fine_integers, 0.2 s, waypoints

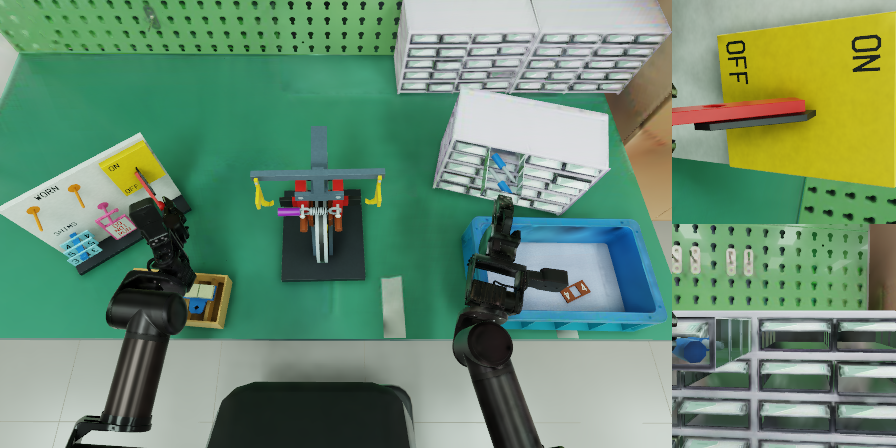R 565 -356 206, 97 -24 -5, -5 1 -100, 6. L 582 393 124, 84 43 -34, 45 -89 0, 24. Camera 138 -19 990, 43 1 -90, 2 -100 0
56484,-35556,20638,-11177,14245,-13582,579,58231,39328,12365,-23040,-5524,-16239,2396

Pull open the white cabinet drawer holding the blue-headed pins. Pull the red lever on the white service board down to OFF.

56480,-35555,20640,-11154,14255,-13592,0,58245,39339,12349,-23040,-5526,-16233,1564
